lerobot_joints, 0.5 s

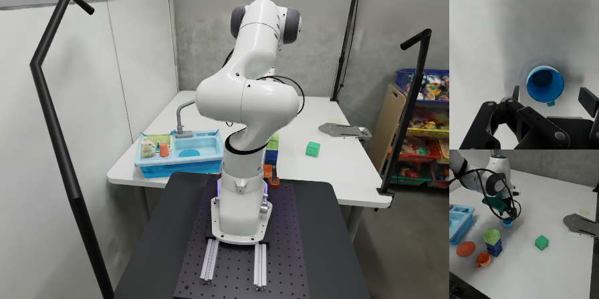R joints -8 49 2 -100 -4 149 6, 643 -59 67, -1 0 -100, 14 99 0, 84. Camera -662 -32 725, 86 11 -50, 13 -99 0
{"j1.pos": -7.7, "j2.pos": 49.3, "j3.pos": 2.3, "j4.pos": -100.5, "j5.pos": -3.9, "j6.pos": 149.4, "j7.pos": 6.3, "grip.pos": 95}

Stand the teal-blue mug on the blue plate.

{"j1.pos": -7.6, "j2.pos": 54.1, "j3.pos": 2.2, "j4.pos": -97.4, "j5.pos": -4.0, "j6.pos": 151.6, "j7.pos": 6.4, "grip.pos": 95}
